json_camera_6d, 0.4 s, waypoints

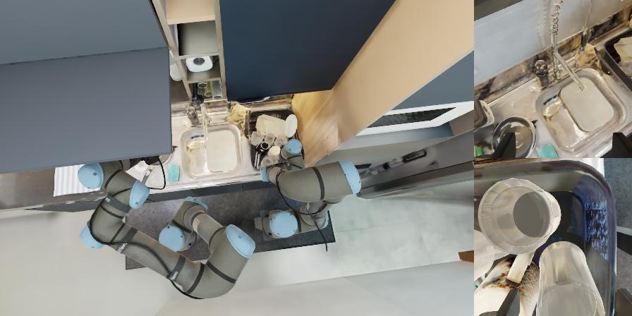R 273 18 1479, 0 25 97, 3 97 -25, 88. L -357 -46 979, 22 -33 92, 91 41 -7, 88. Camera 1572, 0 -25 -97
{"right": {"position": [0.273, 0.018, 1.479], "rotation": [0.999, -0.031, 0.007, 0.032, 0.967, -0.254], "gripper": 0.088}, "left": {"position": [-0.357, -0.046, 0.979], "rotation": [0.351, -0.851, -0.392, 0.910, 0.409, -0.072], "gripper": 0.088}}

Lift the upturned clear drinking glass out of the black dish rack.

{"right": {"position": [0.273, 0.019, 1.481], "rotation": [1.000, -0.031, 0.006, 0.031, 0.966, -0.255], "gripper": 0.047}, "left": {"position": [-0.337, -0.049, 0.978], "rotation": [0.509, -0.729, -0.457, 0.786, 0.611, -0.098], "gripper": 0.088}}
